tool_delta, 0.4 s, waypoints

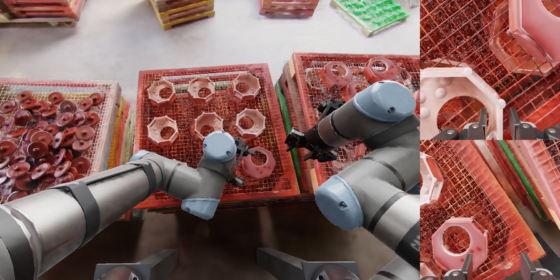R 279 591 210, -8 100 5, 86 9 -50, 56. L 63 729 155, 13 99 -4, 84 -13 -52, 28. Camera 762, 1 92 39, 100 -1 0

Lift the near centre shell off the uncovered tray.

R500500500500500500499 L500500500500500500484
